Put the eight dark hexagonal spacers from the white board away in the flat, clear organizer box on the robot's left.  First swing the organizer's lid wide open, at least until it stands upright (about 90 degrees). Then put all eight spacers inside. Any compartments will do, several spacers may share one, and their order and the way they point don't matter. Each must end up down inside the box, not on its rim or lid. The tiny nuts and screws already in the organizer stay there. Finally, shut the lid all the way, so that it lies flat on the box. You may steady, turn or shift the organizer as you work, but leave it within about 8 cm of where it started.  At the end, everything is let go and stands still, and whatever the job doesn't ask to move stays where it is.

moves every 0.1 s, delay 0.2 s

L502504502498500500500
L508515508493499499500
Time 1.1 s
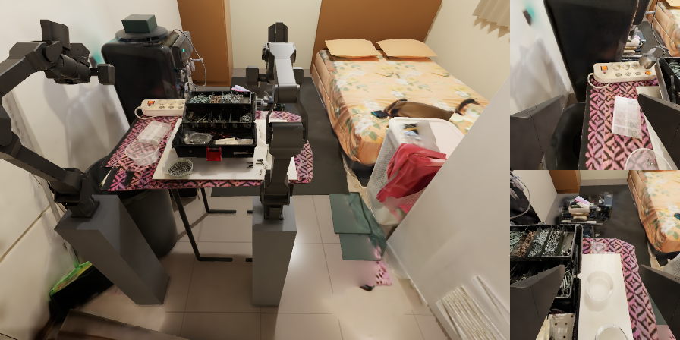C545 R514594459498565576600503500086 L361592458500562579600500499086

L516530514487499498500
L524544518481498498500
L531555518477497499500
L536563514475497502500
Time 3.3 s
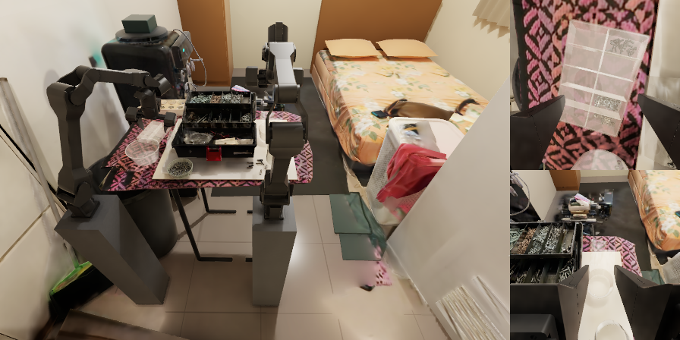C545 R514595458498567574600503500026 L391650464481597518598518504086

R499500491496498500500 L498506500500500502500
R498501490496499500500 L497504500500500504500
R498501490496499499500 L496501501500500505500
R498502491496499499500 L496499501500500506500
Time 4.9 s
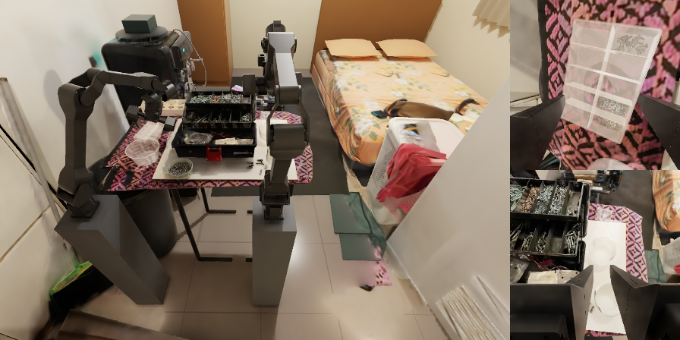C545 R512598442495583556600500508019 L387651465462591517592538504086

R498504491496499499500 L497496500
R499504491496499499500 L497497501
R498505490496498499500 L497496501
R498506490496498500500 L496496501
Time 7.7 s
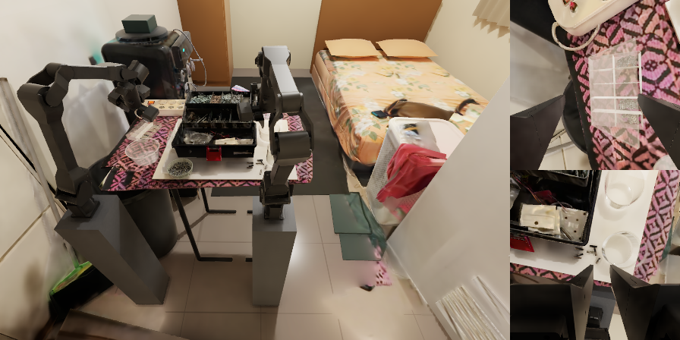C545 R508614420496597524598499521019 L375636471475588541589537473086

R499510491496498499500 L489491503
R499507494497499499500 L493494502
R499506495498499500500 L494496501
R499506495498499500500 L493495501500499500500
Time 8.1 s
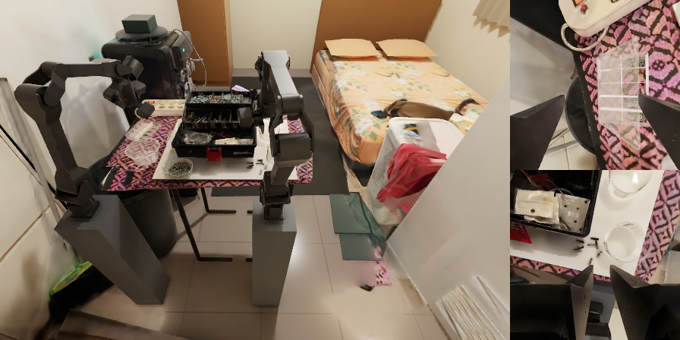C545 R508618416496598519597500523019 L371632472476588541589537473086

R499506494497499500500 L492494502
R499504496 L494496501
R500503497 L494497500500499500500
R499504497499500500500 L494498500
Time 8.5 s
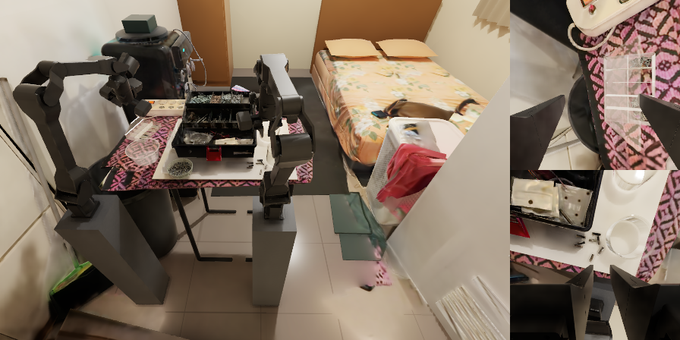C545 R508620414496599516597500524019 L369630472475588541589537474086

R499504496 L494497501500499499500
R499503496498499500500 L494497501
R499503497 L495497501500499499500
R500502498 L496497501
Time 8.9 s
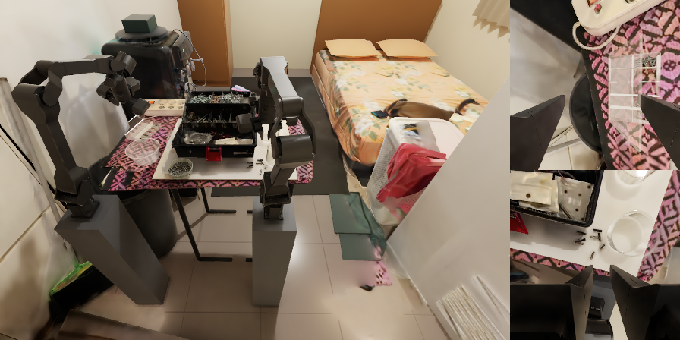C545 R508621413496599514597500524019 L366629473475588540590537475086

R500502498499500499500 L496498501500499499500
R499502498 L496499501499499498500
R500502498 L495499500
R500503498499500500500 L495499501500499498500
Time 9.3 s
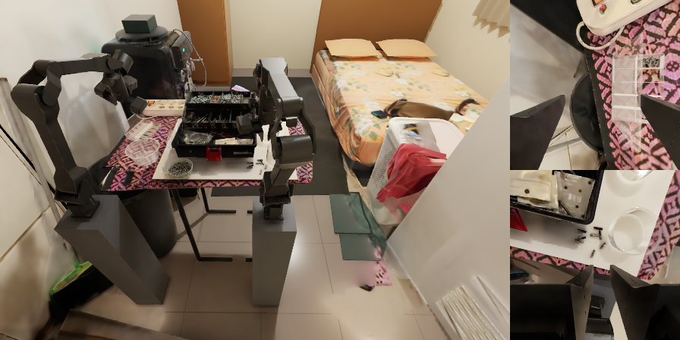C545 R508622412496599513597500525019 L365629473476588540590536476086

R500502498 L496499500
R500502498499499500500 L496499500
R499502498 L497499501499500499500
R499503498499500500500 L497499501499500498500
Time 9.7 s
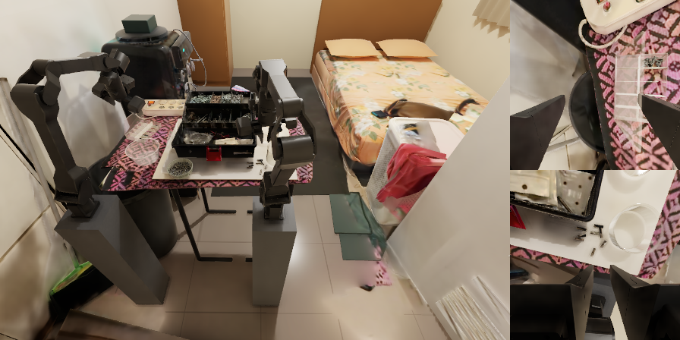C545 R508623411497599511597500525019 L363628473477589539591534477086

R500504497 L496499501499499497500
R500503497498500500500 L496500500
L498500500
hold
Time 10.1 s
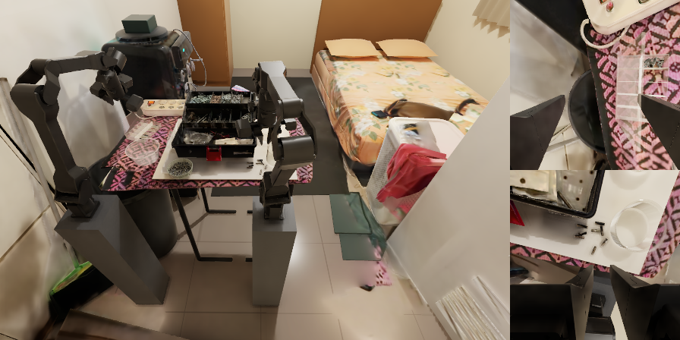C545 R508625410497599510597500525019 L361628473479590538592531477086

hold
hold
L498503505500503498500
L498507509499506497500
L498506508499505498500
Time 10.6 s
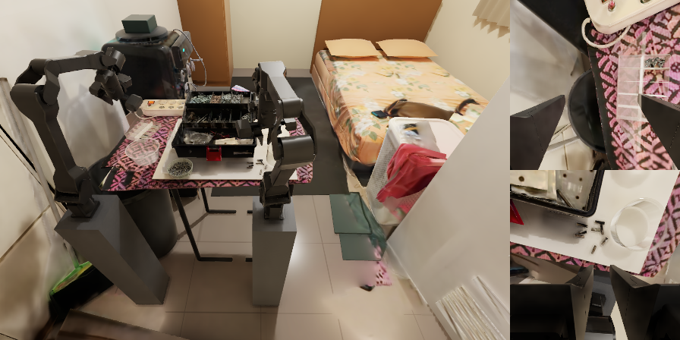C545 R508625410497600509597501525019 L361628474480590538593530477086

L498504504495502494484
L496504502492499490484
L497505500491499488477
L500506499491500489488
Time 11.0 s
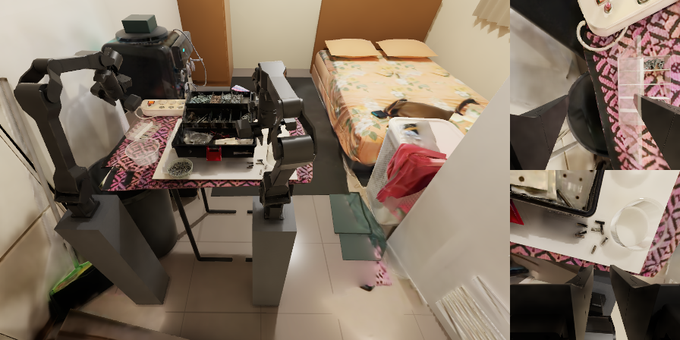C545 R508625410497600509597501525019 L360630476488593535593523472070

L504505499493500491475
L505504499495499492491
L506503499496500494475
L506501498496500495490
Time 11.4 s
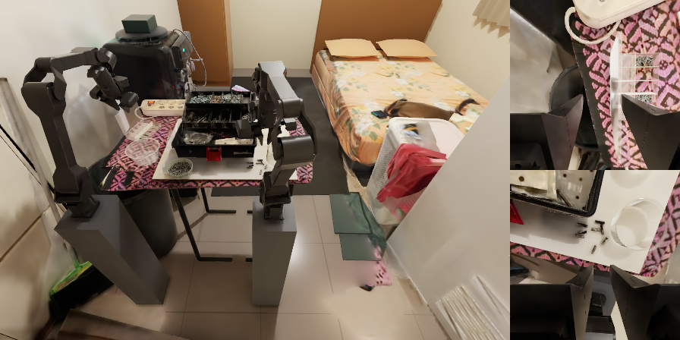C545 R508625410497600509597501525019 L360633476501597524595506471036

L507500498497500497473
L508499497498500498488
L503499500499500497493
L498500503499499495500
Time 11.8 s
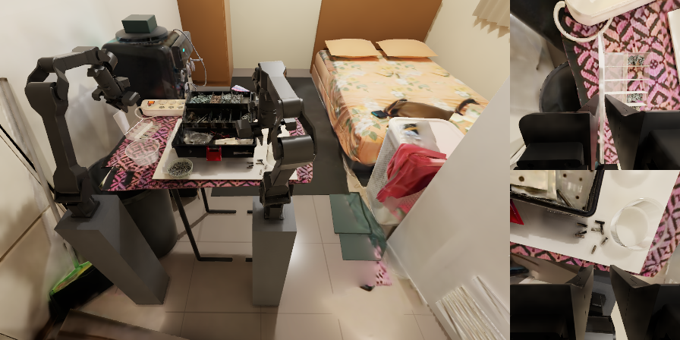C545 R508625410497600509597501525019 L362633475507598520596499471004

L495500505498499494500
L495501504498499494500
L496501504498499495499
L496500504498499495499
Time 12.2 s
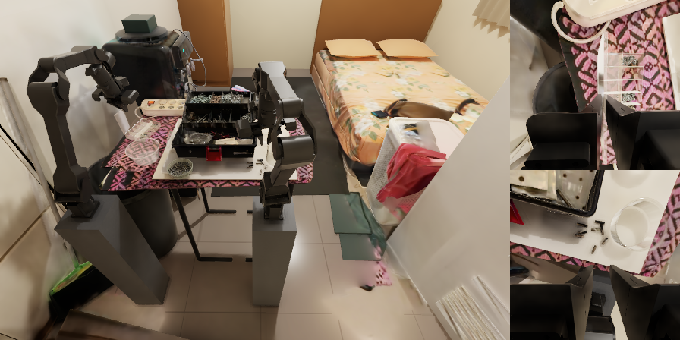C545 R508625410497600509597501525019 L362633476513597518596492472001

L497500504499500496499
L497501502499500497499
L496500503499499497499
L496500503499499496499
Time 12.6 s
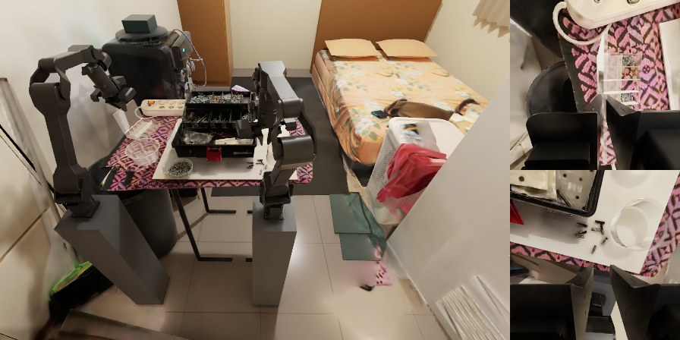C545 R508625410497600509597501525019 L360633478519597516595485474001

L497501503499499496499
L497501503499500496499
L497500503499500496499
L497500502499500497499
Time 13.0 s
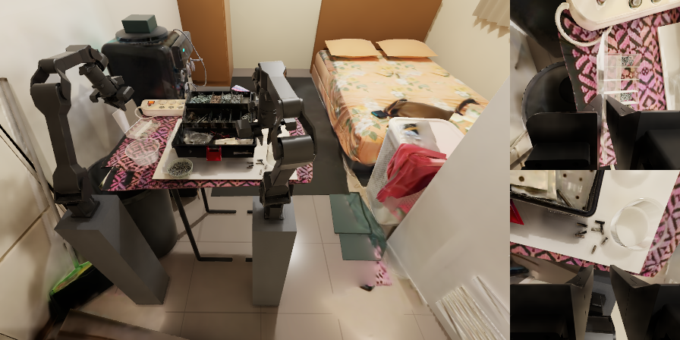C545 R508625410497600509597501525019 L359634479524596516595480475001

L497501503499499497499
L496501503499499497499
L496501503499499496499
L497501502499500497499
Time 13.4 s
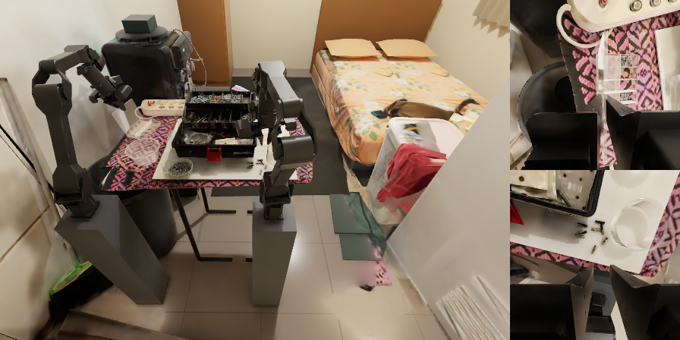C545 R508625410497600509597501525019 L358634480528595514594475476001

hold
hold
hold
hold
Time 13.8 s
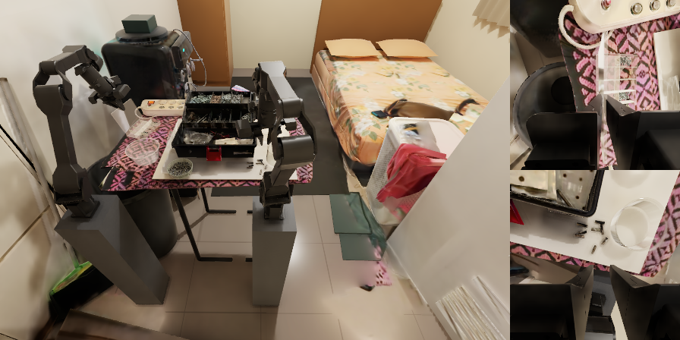C545 R508625410497600509597501525019 L357634481532594514593472476001

R499503500501501500500
R498511500502504499500
R497521500503509498500
R496531500505513498500
R496537499507516499500
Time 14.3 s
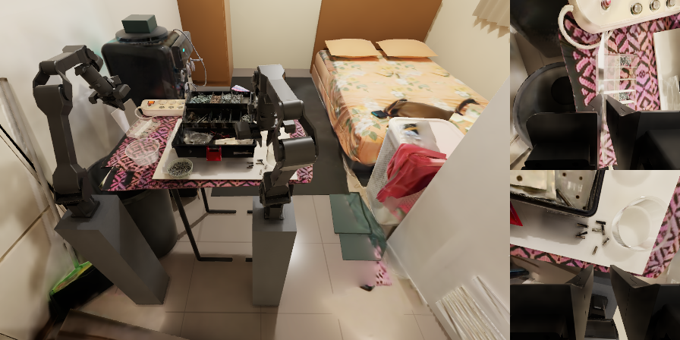C545 R507628410498599511598500522019 L357634481532594514593472476001

R496539498508517500500
R496538497508517501500
R497534497507515502500
R498527496506511502500
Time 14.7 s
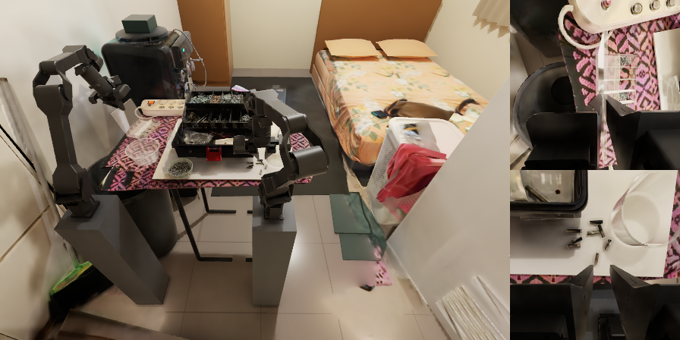C545 R505642409503598520600497500019 L357634481532594514593472476001

R499517498504507501500
R499507499502503500500
hold
hold
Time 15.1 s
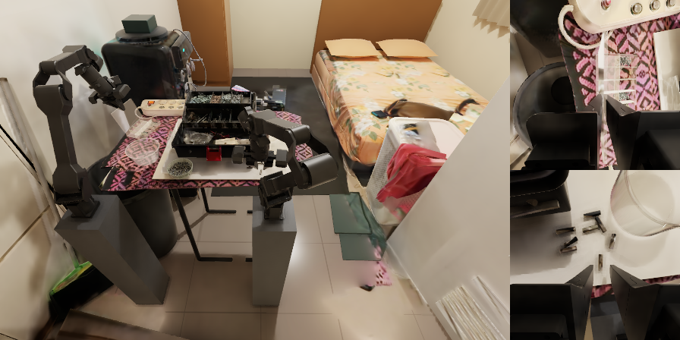C545 R505651408505596527599498486019 L357634481532594514593472476001

hold
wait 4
R500502501
R501504502
R501505502
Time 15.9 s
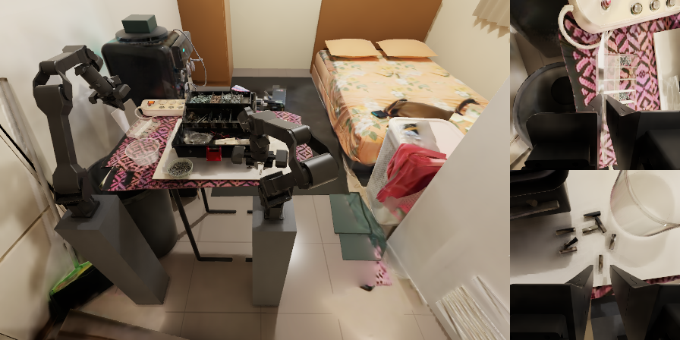C545 R505652408505596527599498486019 L357634481532594514593472476001

R500504502
R500504502
R500503501
R500503501
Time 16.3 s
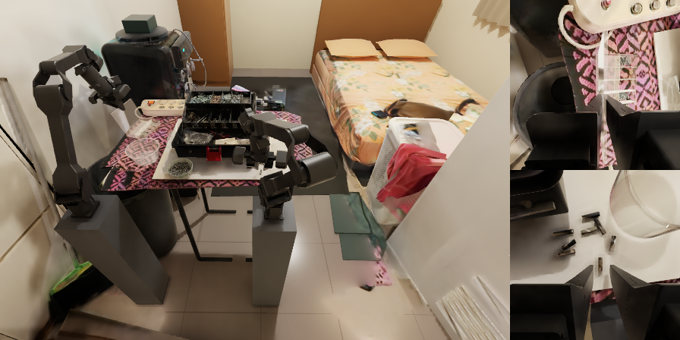C545 R505653409506596528599498485019 L357634481532594514593472476001

R500504501
R500504501
R500504501
R499504501
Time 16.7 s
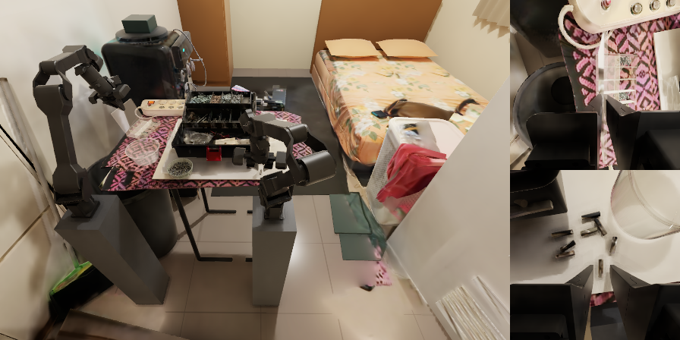C545 R505654409506596528599498485019 L357634481532594514593472476001

R499504501
R500504500
R500503500
R500503500
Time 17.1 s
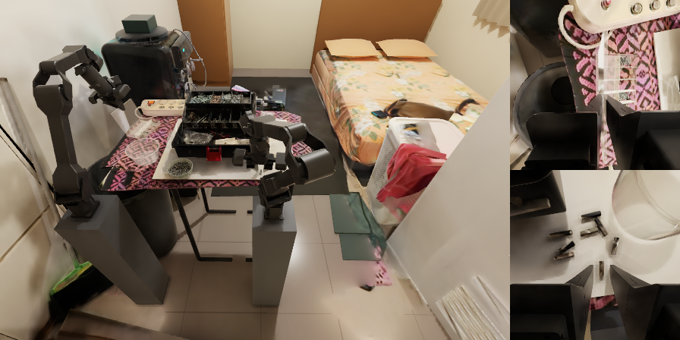C545 R505656409506596528599498486019 L357634481532594514593472476001

hold
hold
hold
hold
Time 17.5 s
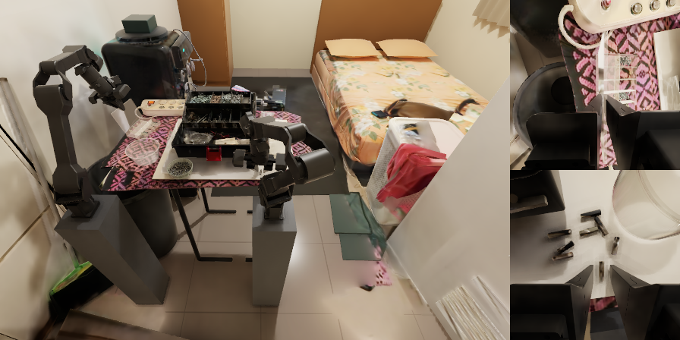C545 R505657410506596528599498485019 L357634481532594514593472476001

hold
R500502500
R500502500
R500503499
R500503499
R500502499
R501502499
hold
R500502499
hold
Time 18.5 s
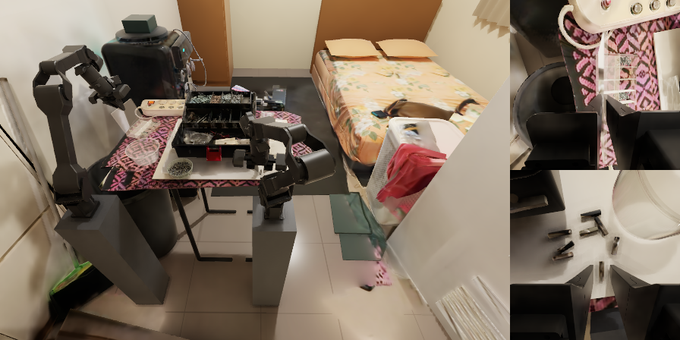C545 R505657410505596528599499486019 L357634481532594514593472476001

R500502499
R500502499
R500502499
R500502499
hold
R500502499
R500502499
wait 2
R500502499
R500502499
R500501500499500500481
R500500499499500500481
R501500499499500500493
